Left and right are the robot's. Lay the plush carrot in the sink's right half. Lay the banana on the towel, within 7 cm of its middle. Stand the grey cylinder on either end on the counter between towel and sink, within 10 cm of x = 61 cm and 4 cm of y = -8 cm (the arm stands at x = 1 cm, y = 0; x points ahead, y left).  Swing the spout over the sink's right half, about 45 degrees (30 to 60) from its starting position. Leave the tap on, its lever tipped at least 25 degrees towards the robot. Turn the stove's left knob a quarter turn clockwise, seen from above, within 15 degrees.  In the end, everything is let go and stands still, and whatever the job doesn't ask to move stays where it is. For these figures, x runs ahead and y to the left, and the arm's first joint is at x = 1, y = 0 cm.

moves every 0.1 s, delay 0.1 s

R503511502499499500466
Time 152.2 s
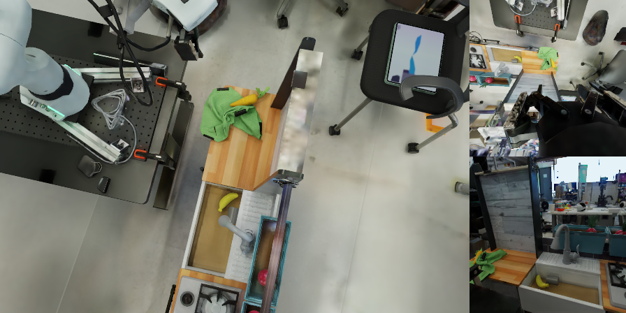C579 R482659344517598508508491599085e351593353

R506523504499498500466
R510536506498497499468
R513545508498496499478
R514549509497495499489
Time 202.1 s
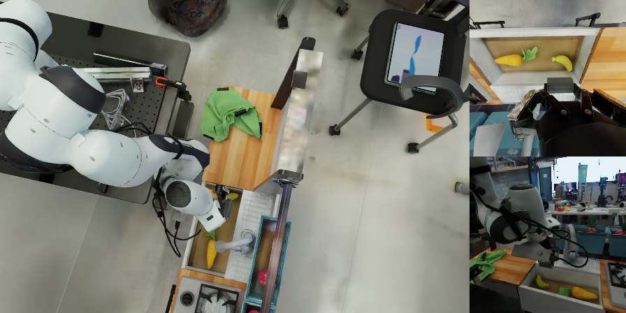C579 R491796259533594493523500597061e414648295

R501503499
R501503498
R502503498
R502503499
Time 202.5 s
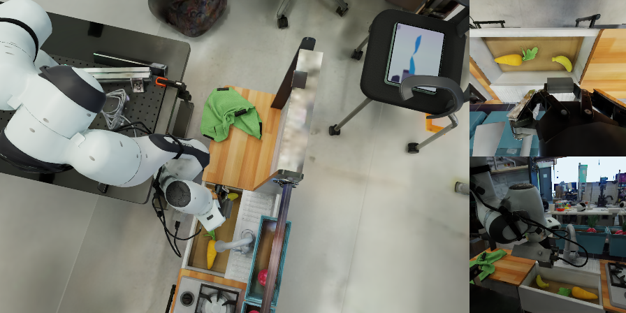C579 R491796260533594493522500598061e414648296

R502503499
R502503499
R502503499
R501503508500500501490
R501503517
R500502531500500504490
R498500542501500505490
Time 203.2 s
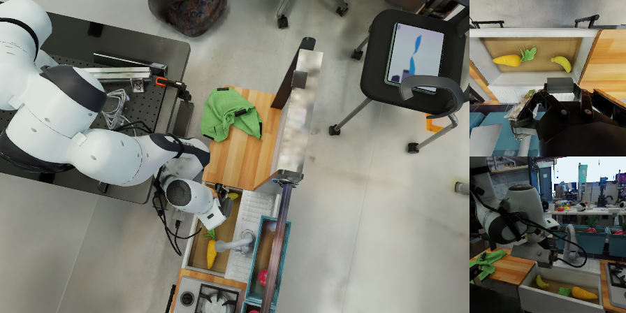C579 R492797262533594494521499598061e415648296

R497498540500501506490
R494494542500502507490
R491491542500503507490
R490489536500503507490
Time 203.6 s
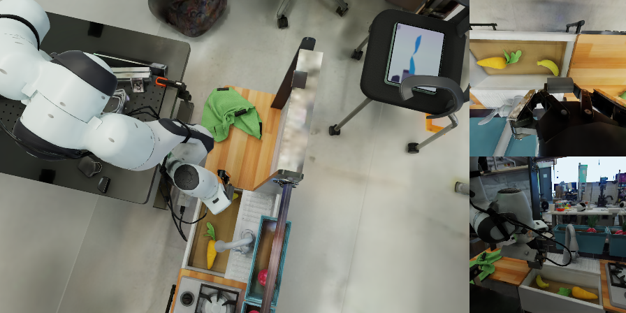C579 R493799275529596496519499598061e420647303

R489490538500503507490
R489492540500503508490
R489493530501504507490
R490495522501504505490
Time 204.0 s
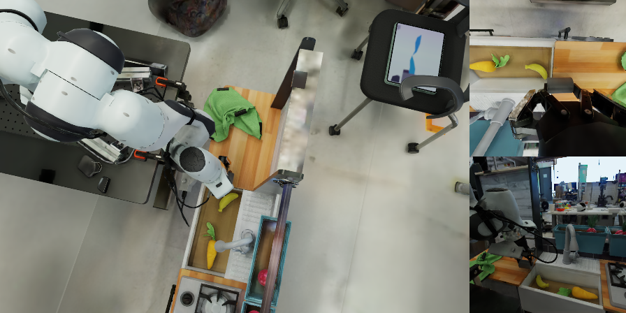C579 R492799286524597496519500598061e425644311

R490497514501503504490
R489500508500503503490
R490503506500503503490
R492505507500503502490
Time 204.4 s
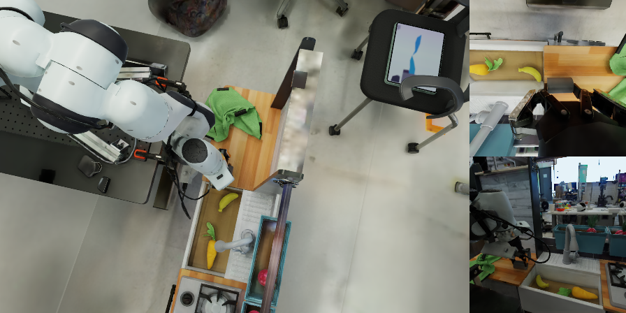C579 R492800292522597496519499598061e427644315

R494508508500503502490
R496506506499504502490
R497504503499504501490
R497503502499503501490
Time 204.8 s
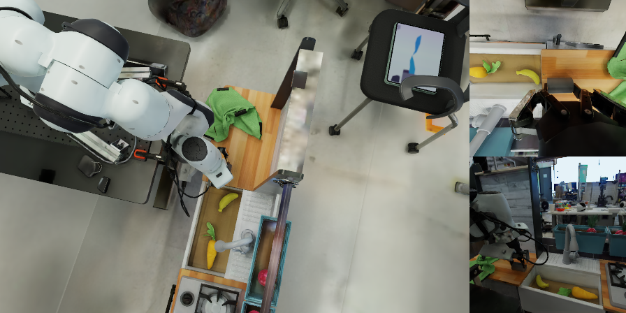C579 R491801294521598497519499598061e428644316

R497503501499503501490
R496503501499503501521
R496503501499503501521
R496503501500503501521
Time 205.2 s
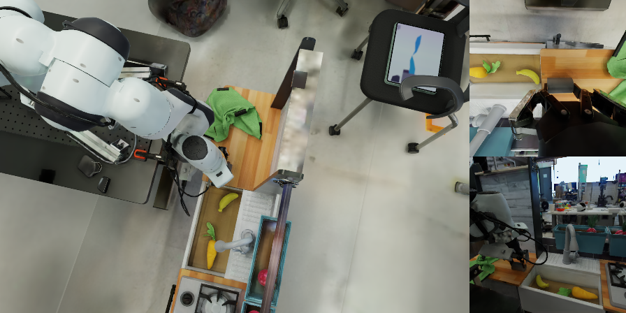C579 R491802294521598496520500598064e428645316

R497502500500502501515
R500499499500501500506
R501497498
R502497498
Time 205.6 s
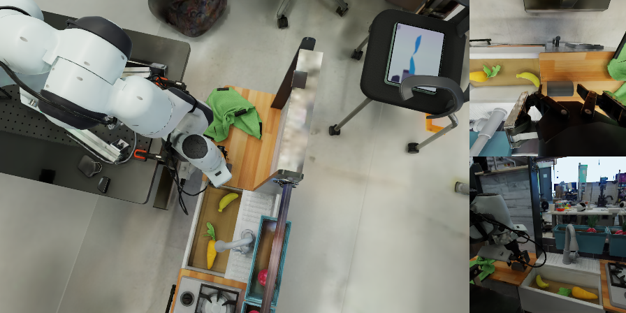C579 R489803294520598495522500597082e429645317

R501497499
R501497500
R501497500
R501497500
R501498500
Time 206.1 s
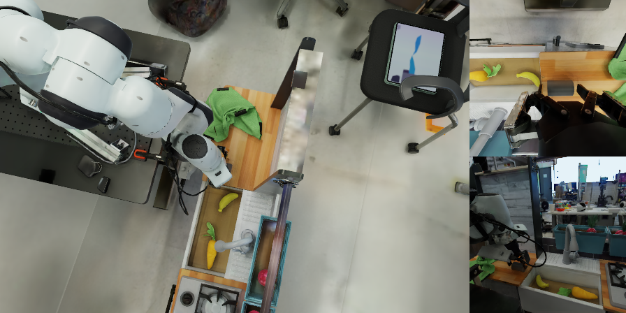C579 R490803294520598495522500598082e429645317

R499486500
R497474500
R495458504500498502484
R492446508499496503484
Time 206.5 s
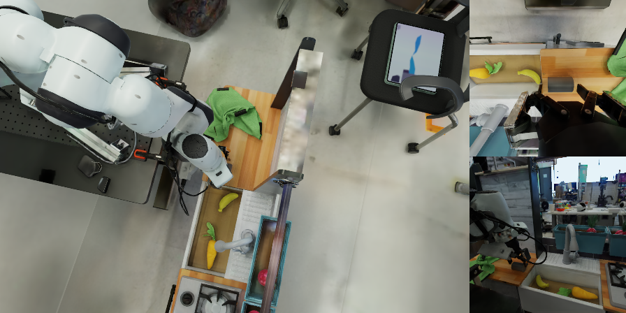C579 R491798293522597494522501598081e428641319

R490455511497490509486
R489469512495484513500
R490483513493480516500
R492494512491478517500
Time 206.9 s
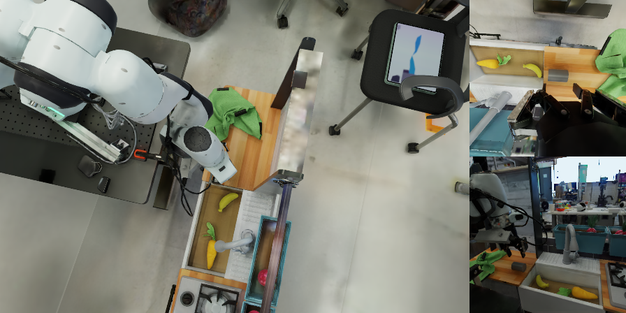C579 R491788294516598493512505599066e426633325

R494500510491477517500
R497502507490477517500
R500503505491477517500
R502504503490477517500
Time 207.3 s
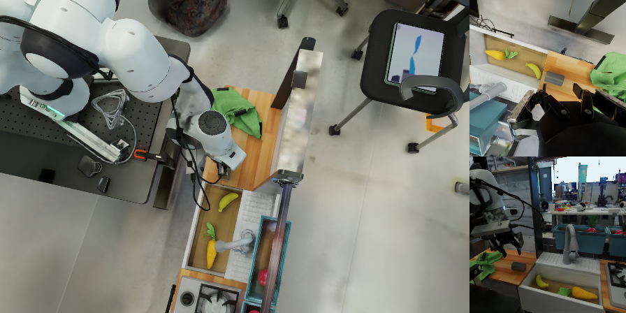C579 R489785298501599484486516598066e429631339

R503506503490476517500
R504508502490475517500
R505510503490475517500
R505510502490475517500
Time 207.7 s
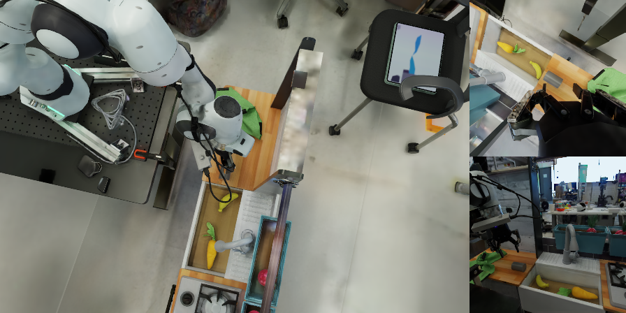C579 R489785300492597475466521592066e430632347

R506510502490475517500
R506509502490475518500
R506508502490475518500
R506508502490474518500
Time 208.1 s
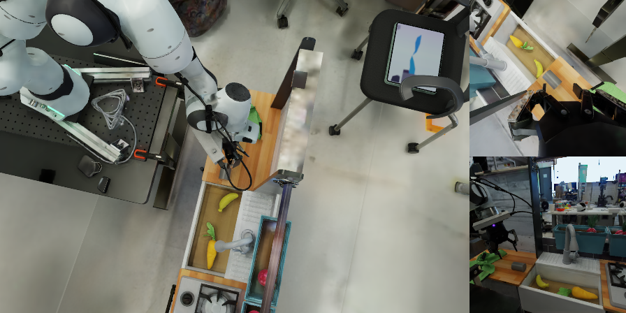C579 R489786302485591462440522577066e433636355

R506507502490474518500
R506507502490475518500
R506507503490475518500
R507507503490475518500
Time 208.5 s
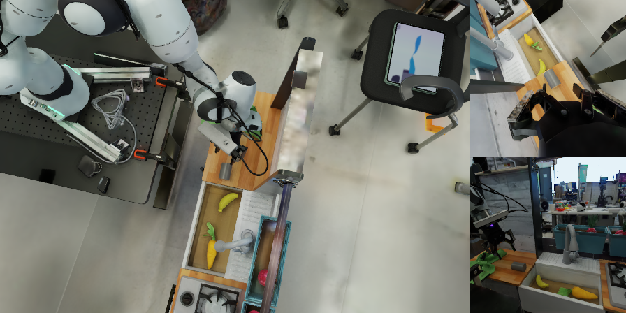C579 R490786303482585451423519561066e434639361

R507507503490475519500
R507507503489475519500
R507506503489475519500
R507506504489475518500
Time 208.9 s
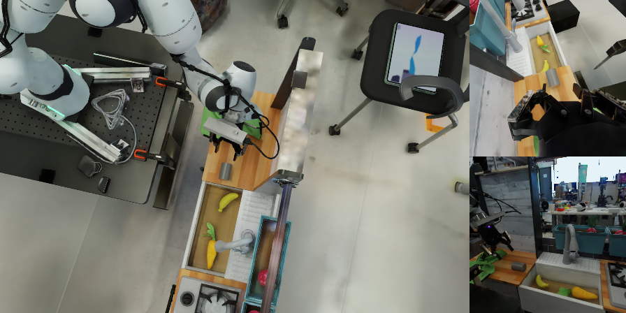C579 R491787305482577439409511540066e435643368

R506506502492482514500
R505505500495489510500
R504504498497494507500
R504503496498496505500
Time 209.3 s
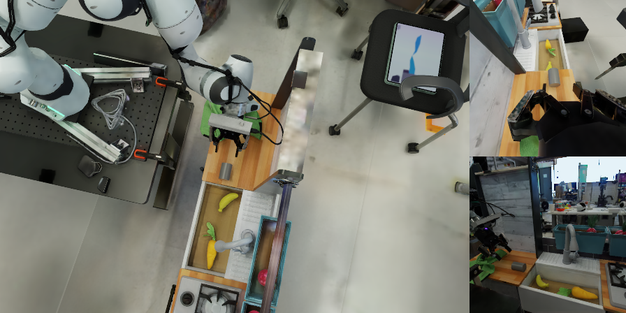C579 R492787307485571431403503524066e435646373

R503503497499497504500
R502504499499498504500
R502504500499498503500
R501504501
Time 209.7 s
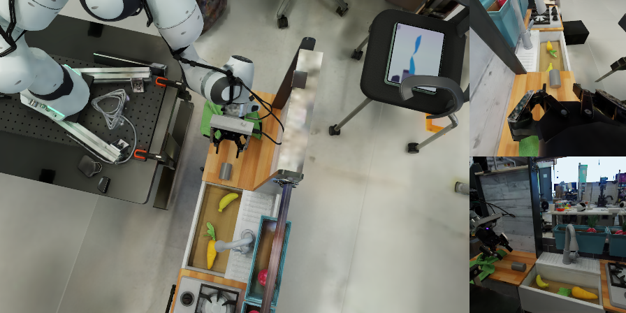C579 R492787305485570430402501522066e435647373

R500504502
R499502502
R499500502
hold
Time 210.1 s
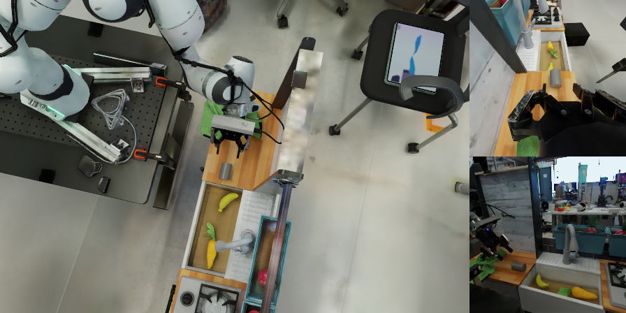C579 R493788305485569429402500520066e435649374

hold
hold
hold
hold
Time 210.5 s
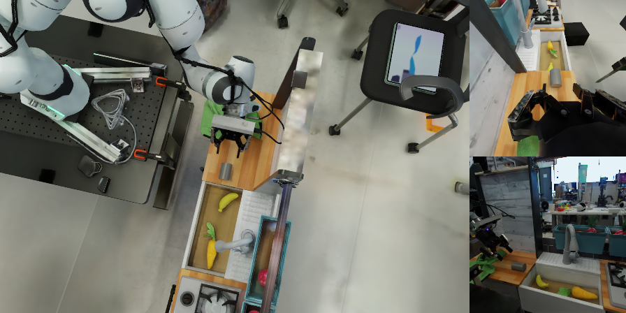C579 R493789306485569429402500521066e435649374

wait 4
R498506494
R498514488
R496525479
R496537471
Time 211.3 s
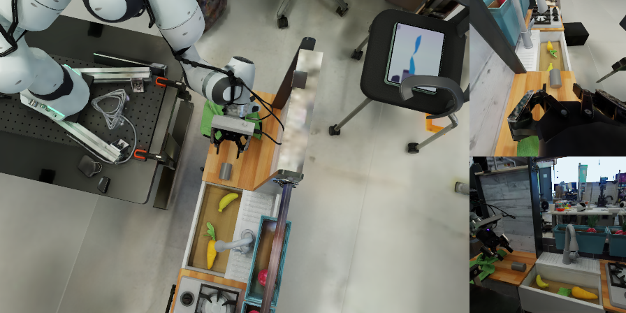C579 R491789304484569429402500522066e436651373

R499539472
R503537475
R505531480
R507526484501498498500
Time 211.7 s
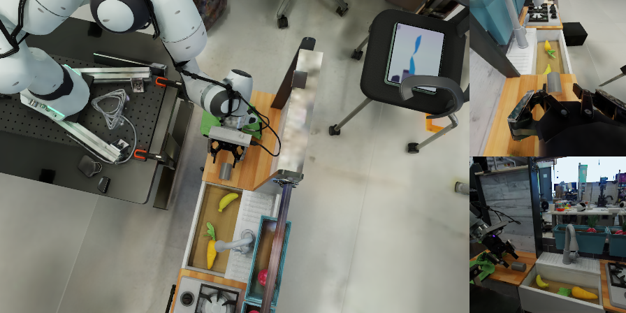C579 R489796297482568429403499523066e438655370

R507523486501498498500
R507519490501498498500
R506515493501498498500
R506513495501497498500
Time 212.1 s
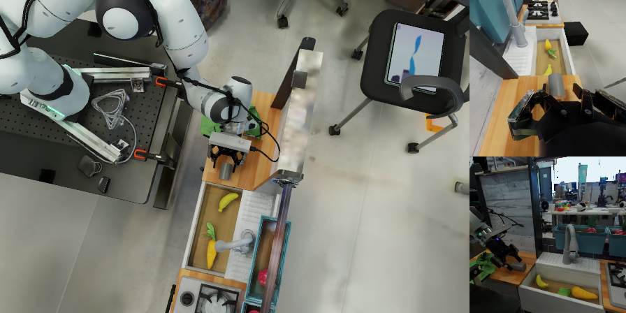C579 R489800294482568429403499524066e439659368

R506511497501497498500
R506510497501498498460
R506510497501498498460
R505509497501498499460
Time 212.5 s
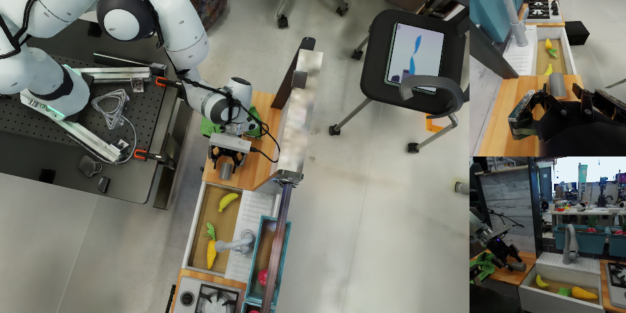C579 R489801294483569429403499523059e440660368

R503507497501498499460
R502504498500499499460
R500503500500500499460
R500503501500500500460
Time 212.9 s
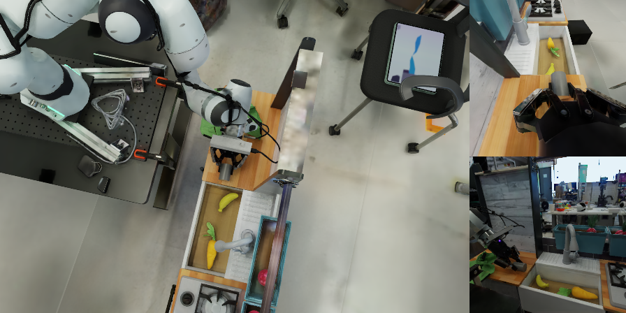C579 R490802293484569429402499521041e440661368

R500503501500500500460
R499503501
R499503501
R499503501
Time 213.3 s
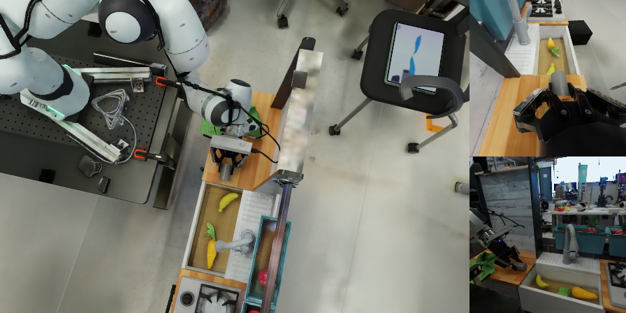C579 R491802293485569429402499521041e440661367

R499503501
R499495501
R499486501
R499473501502501499490
R499460501504501498490
R497461501512502496490
R493465502519503495490
R489472503525503495490
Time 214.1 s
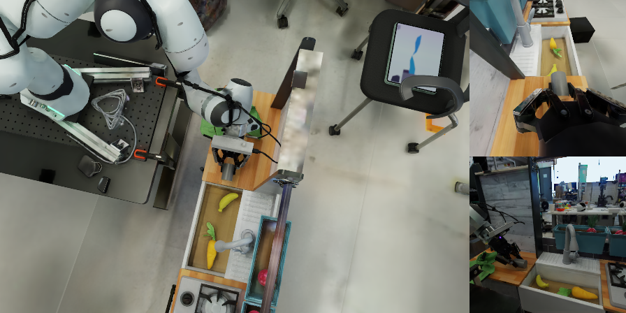C579 R493798292487572432402502521041e439657365

R487478505528503495490
R487481508529503494490
R488481511529503494490
R489482513529502494490
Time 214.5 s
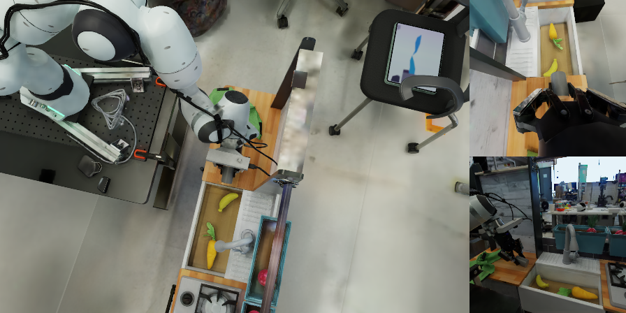C579 R493796290492587452403504525041e437647349

R490482515529502494490
R491482514529501493490
R492482513528501493490
R492482512528500493490
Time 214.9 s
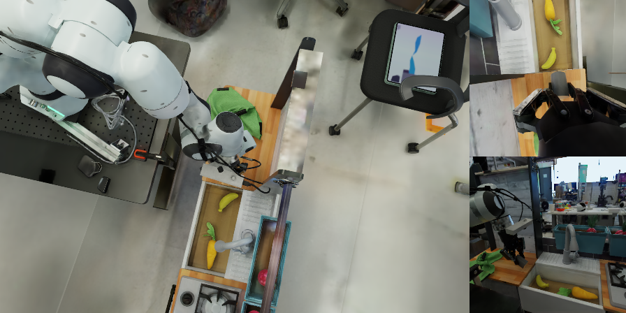C579 R492795291499598482405504530041e429640325

R492483512527499492490
R492485513527499492490
R491486513527499493490
R491490515527498493490
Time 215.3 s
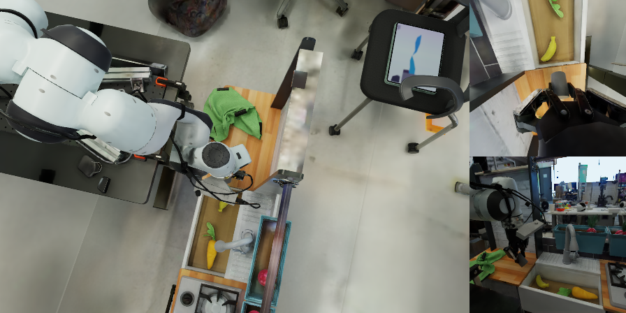C579 R492793291507600504406505534040e419639307

R493493516528498493490
R495495517528498493490
R498497517528497493490
R501497517528497492490
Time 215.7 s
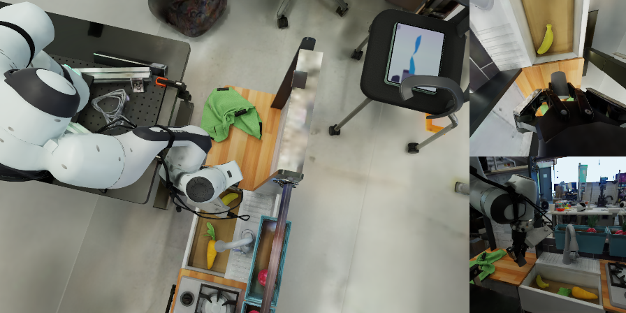C579 R490790291516594529408504538040e404644290

R503497517529497491490
R504496518529497491490
R504496518529497490490
R505496518522497492490
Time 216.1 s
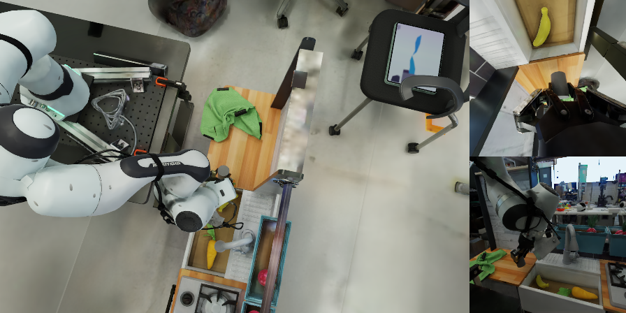C579 R489790291524583551409500541040e392654279

R506495518514496494490
R506494520508495496490
R505492522505494498490
R503490521504493499490
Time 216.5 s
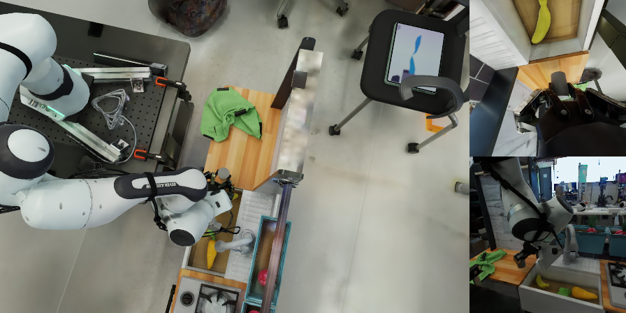C579 R490792290530574560410500544040e387663275

R501490519504493499490
R499493514502494499490
R498496508501496500490
R496498503
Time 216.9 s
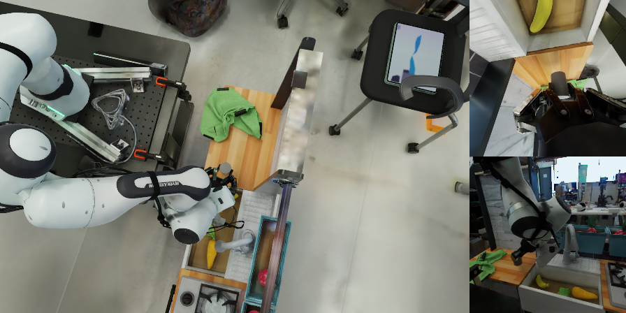C579 R491789295528571564408500539040e388663276

R496499500
R495499497
R496500497
R496501498
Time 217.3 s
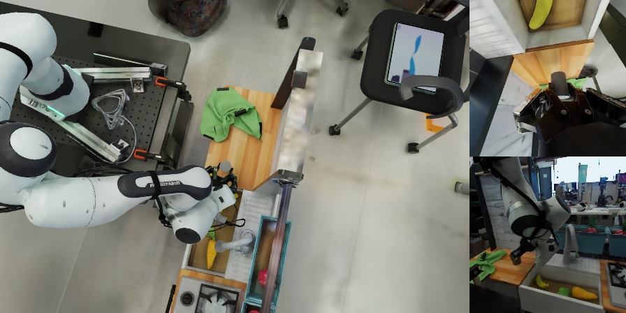C579 R491789295527571565408500538040e388663276

R497502500
R498502501
R499502502
R499501502
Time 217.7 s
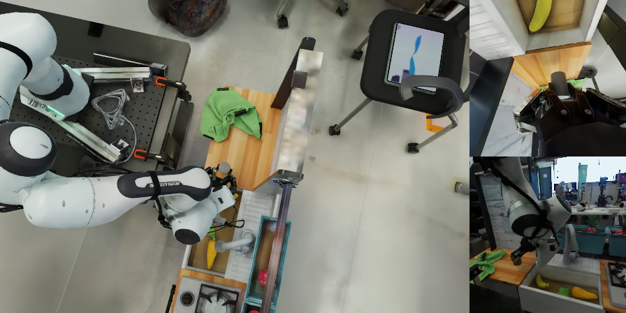C579 R490789295527572564408500538040e388662276

hold
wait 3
R500507500
R500514499
R500523499
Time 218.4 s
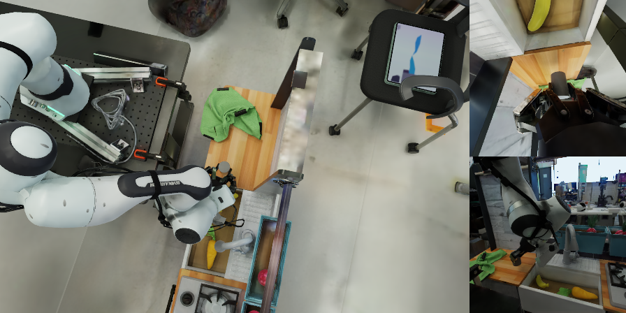C579 R490790295526572565407499538040e389662276

R502530499
R506529499
R510528499
R512521498500502497490
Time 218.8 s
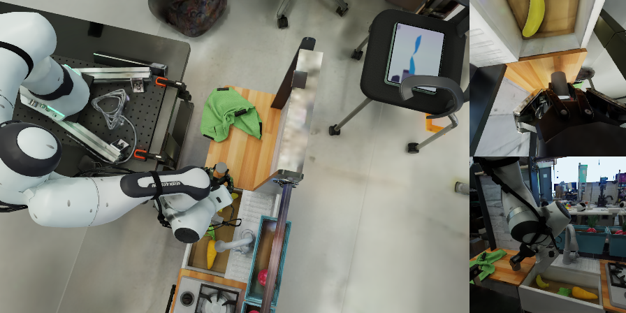C579 R487795296524572565407498537040e389664276

R512516497500502497490
R511512497
R510510496
R510509497499501498519
